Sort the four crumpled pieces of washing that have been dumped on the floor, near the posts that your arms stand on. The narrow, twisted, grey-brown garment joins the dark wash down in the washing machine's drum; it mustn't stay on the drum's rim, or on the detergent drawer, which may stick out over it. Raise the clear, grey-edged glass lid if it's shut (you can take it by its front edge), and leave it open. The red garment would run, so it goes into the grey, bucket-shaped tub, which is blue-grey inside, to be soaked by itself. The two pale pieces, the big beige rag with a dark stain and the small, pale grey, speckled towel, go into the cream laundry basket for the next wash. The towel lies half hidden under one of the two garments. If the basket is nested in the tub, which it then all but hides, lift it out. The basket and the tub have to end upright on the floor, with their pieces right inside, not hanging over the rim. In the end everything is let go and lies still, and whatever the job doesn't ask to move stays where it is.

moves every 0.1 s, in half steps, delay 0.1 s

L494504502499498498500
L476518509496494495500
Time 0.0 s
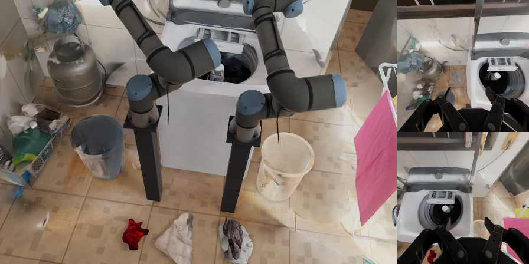C554 R597753602506588548599500487087 L447755623506588546599501484087

L449542519493486490500
L414572527487476483500
L376602532483466476500
L338634531478456469500
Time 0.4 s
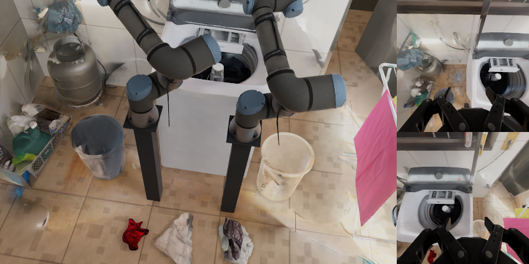C554 R597753602506588548599500487087 L442759625507589544599497489087

L306664519476446461500
L341634511482454468500
L323656493482448461500
L310676470482440453500
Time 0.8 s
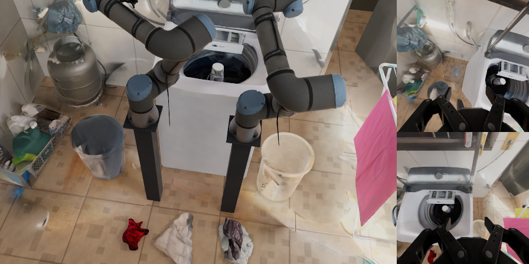C554 R597753602506588548599500487087 L422776628512592538598484509087

L347644469487450462500
L330672445485440454500
L322692417486430446500
L358658427489444455500
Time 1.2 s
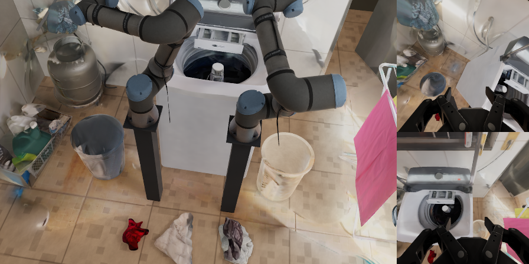C554 R597753602506588548599500487087 L401795624519592535589469533087

L352682399493432446500
L359698372495424439500
L392660394498438451500
L399676369500428444500
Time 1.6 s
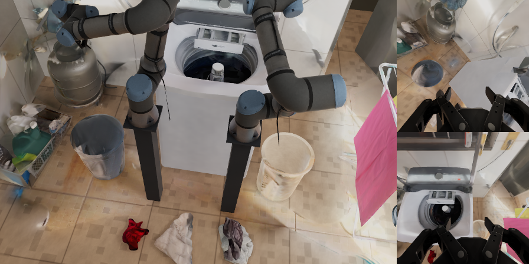C554 R597753602506588548599500487087 L382817613529588538568453557087

L416684354505420438500
L440646380504434451500
L453654366508426443500
L470654361514418440500
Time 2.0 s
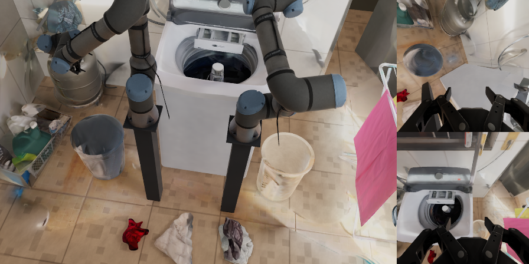C554 R597753602506588548599500487087 L371838597536580549536440572087

L485658354520410434500
L500654358527402430500
L515640373532400430500
L525618393535402436500
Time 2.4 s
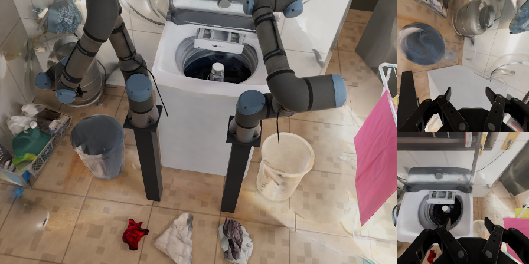C554 R597753602506588548599500487087 L368856580534566566492432572087

L529596412537406441500
L528572433537414448500
L525552449537422454500
L518536463534430461500
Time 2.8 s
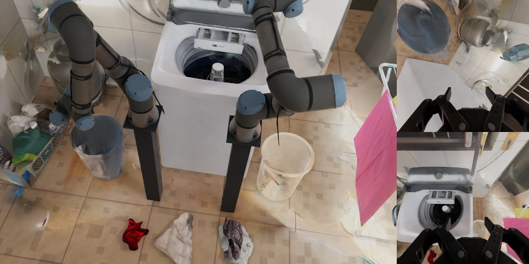C554 R597753602506588548599500487087 L372869568519548586449430550087

L514524475530442468500
L508514483526452474500
L505508490518466482500
L502504493511478488500
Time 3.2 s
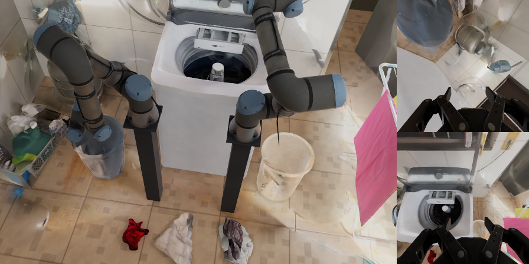C554 R597753602506588548599500487087 L374873565501535594430434526087

L501502498507488494500
L499500498503494497500
hold
hold
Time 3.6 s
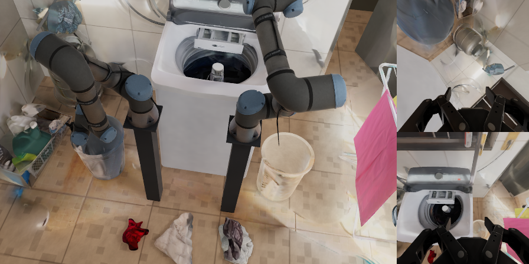C554 R597753602506588548599500487087 L374873564496532595426436518087

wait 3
L498506494
L489524476496498495500
L478554446491494490500
L464590406485490484500
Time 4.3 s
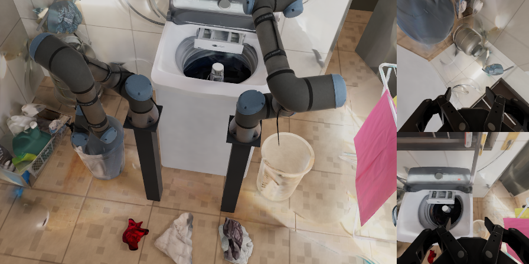C554 R597753602506588548599500487087 L373874563496531595425436518087

L453630366477486478500
L447672326471480471500
L458646356476482476500
L461678330471476471500
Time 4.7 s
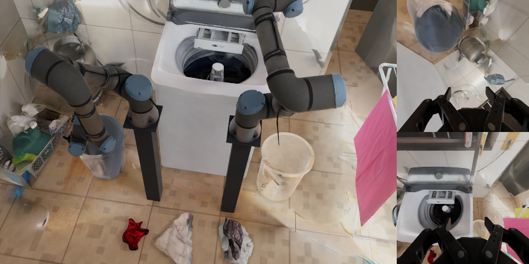C554 R597753602506588548599500487087 L368887549493539592419444518087

L468712303467470464500
L476676338471476471500
L484716309467468464500
L492664357473474472500
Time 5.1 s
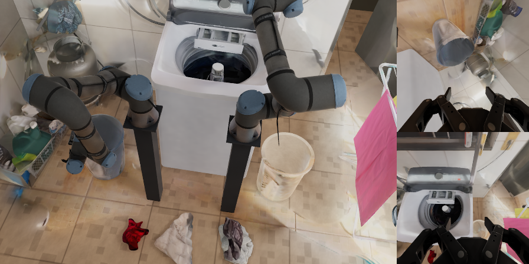C554 R597753602506588548599500487087 L364910528490551585411458515087

L503710324467464466500
L507662367476472474500
L522714331467460464500
L521666371475470472500
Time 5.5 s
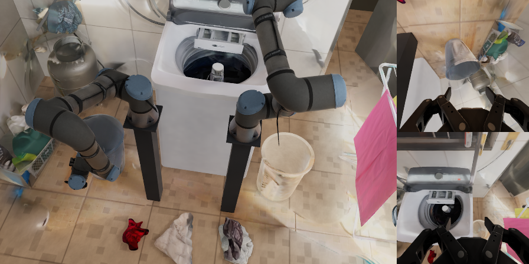C554 R597753602506588548599500487087 L363932509487563577405471507087

L538720339467456464500
L533670376475466472500
L554720349467452464500
L544670385473462472500
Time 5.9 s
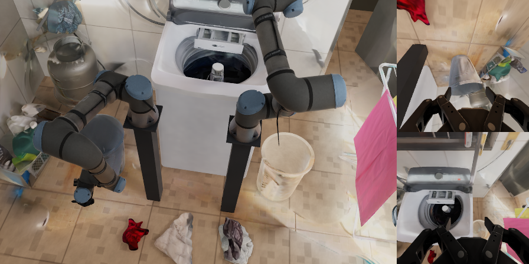C554 R597753602506588548599500487087 L367955492485573567401484495087

L567716366467448464500
L592750357460434457500
L581706385467444464500
L602728385462432461500
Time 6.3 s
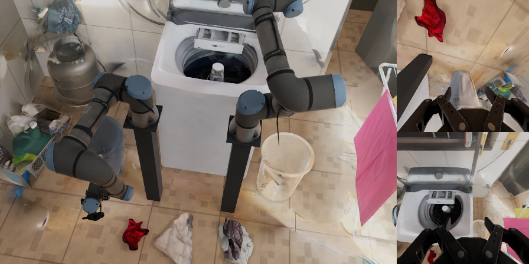C554 R597753602506588548599500487087 L374980476484583553403497476087

L620734396459426460500
L598686421468440468500
L613692432465432464500
L620686448463426465500
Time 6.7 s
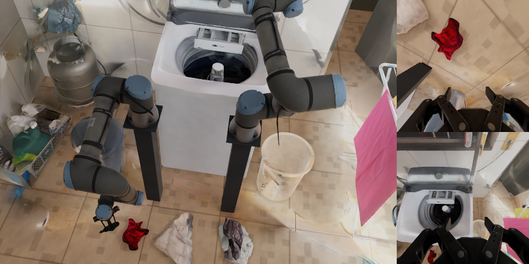C554 R597753602506588548599500487087 L387999464486593535414506450087

L631684462461420466500
L631674478459418466500
L623652493462422469500
L608624506466432475500
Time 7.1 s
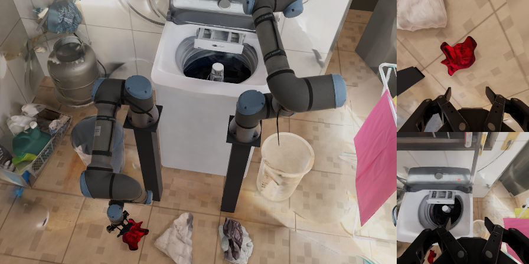C554 R597753602506588548599500487087 L401999458491598517435507424087

L587594512471444479500
L564564513479458485500
L542538509487474491500
L524522503492484494500
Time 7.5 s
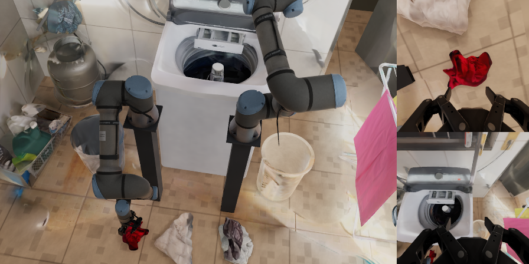C554 R597753602506588548599500487087 L412999460498600503456502410087

L513510500495492497500
L506504498
L503502497
hold
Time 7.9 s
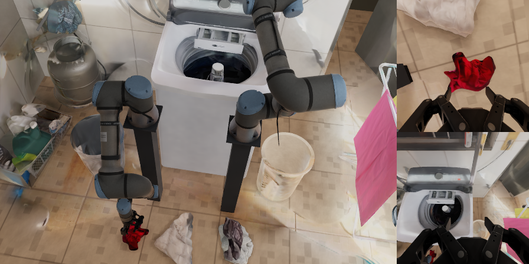C554 R597753602506588548599500487087 L414999460500600501461500408087

hold
hold
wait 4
L495500497500500500460
L492500494500500500460
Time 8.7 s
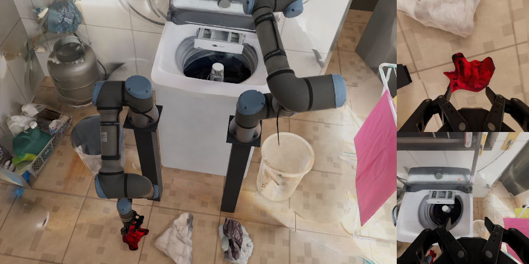C554 R597753602506588548599500487087 L415999460500600500461500408087

L490502493500500500460
L488502489
L488502489500500500460
L488500489500500500473
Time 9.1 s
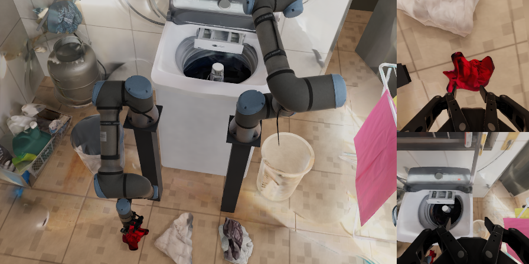C554 R597753602506588548599500487087 L414999459500600500461500408055

L488500489500500500487
L489500491500500500488
L491500490500500500494
L491500492
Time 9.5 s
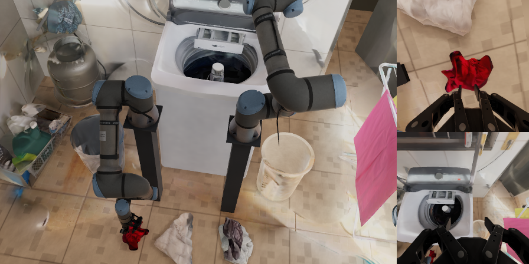C554 R597753602506588548599500487087 L412999458500600500461500408036

L493500492
L493500492
L493500492
L493500492
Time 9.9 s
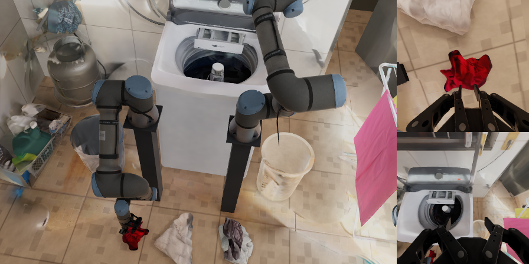C554 R597753602506588548599500487087 L412999458500600500461500408035

L491500492
L491500492
L491500492
L493500492
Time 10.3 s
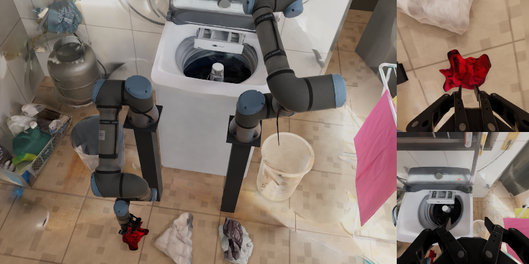C554 R597753602506588548599500487087 L411999457500600500461500408035

L494500493
L496500493
L496500495
L499500496
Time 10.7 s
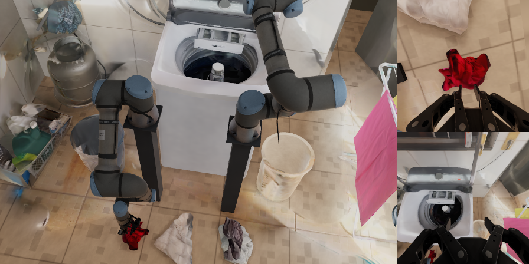C554 R597753602506588548599500487087 L410999456500600500461500408035

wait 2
L499502498
L499504498
L500506500
L500508500
L499508504
L500510506
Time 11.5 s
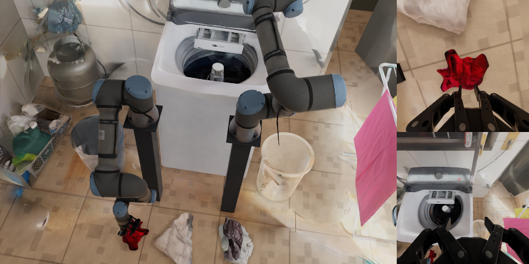C554 R597753602506588548599500487087 L410999455500600500461500408035

L500510506
L500510506
L500510506
L500510506
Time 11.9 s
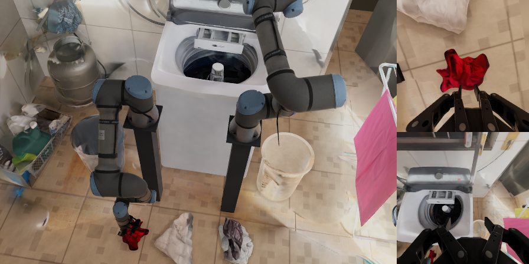C554 R597753602506588548599500487087 L410999455500600500461500408035

L502510506
L502510506
L502510506
L502510506
